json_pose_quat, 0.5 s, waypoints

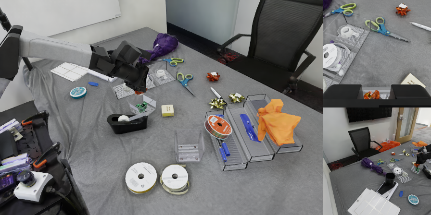R 581 -106 102, 71 17 -69, 22 -98 -1, 9. Camera 265 -733 624, 40 63 -67, 81 -58 -6
{"arm": {"position": [0.581, -0.106, 0.102], "rotation": [0.050, -0.913, -0.099, -0.393], "gripper": 0.009}}

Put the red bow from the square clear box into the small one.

{"arm": {"position": [0.584, -0.108, 0.074], "rotation": [0.046, -0.915, -0.086, -0.392], "gripper": 0.046}}
